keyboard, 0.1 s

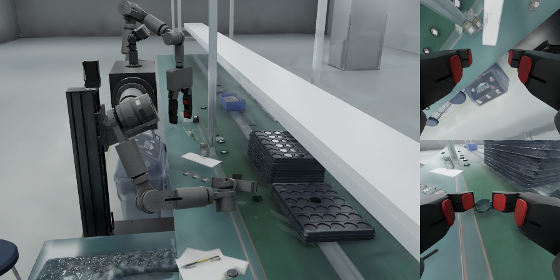R 150 850 1706, 21 44 87, 97 2 -25, 11. L -165 663 2167, -1 100 0, -60 -1 -80, 106. Camera 879, 0 34 94, 100 0 0

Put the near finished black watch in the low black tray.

R> d1 r19 w1 x9 L> x1
